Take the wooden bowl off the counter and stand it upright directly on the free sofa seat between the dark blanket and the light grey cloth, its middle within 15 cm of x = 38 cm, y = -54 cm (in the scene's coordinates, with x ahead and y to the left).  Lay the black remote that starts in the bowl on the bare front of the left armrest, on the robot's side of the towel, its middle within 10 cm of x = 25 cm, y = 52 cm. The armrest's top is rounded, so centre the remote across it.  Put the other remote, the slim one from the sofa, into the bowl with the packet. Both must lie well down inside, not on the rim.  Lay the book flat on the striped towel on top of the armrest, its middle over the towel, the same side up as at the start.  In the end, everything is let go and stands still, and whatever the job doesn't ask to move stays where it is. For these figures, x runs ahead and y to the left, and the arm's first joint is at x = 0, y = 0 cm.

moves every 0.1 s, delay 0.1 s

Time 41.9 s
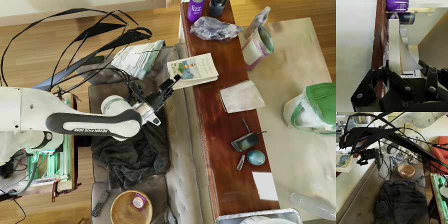C578 R508661322573502569501400502072e364593269

R412482484502489499490
R409486488503488499490
R409487493503487499490
R413497508504485498490
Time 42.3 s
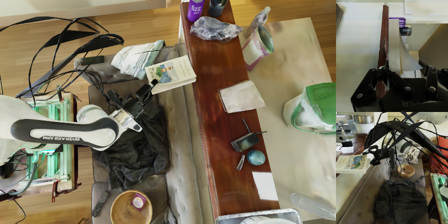C578 R484662317567503574502400503072e348586266

R418505522504483498490
R433518541503482498490
R448528554502481497490
R462534565502480497490
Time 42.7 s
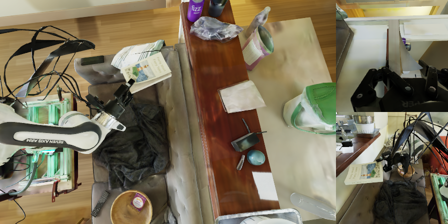C578 R459669323555503583503400501072e339584265

R471539571502480497490
R478543573502480497490
R482547573503480497490
R486548573503479497490
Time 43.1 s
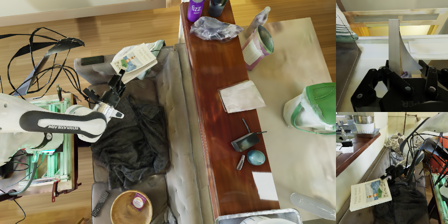C578 R445684341540504592503400503072e347586269

R488549573504479497490
R490552573504479497490
R491554573504479497490
R492558571505479498490
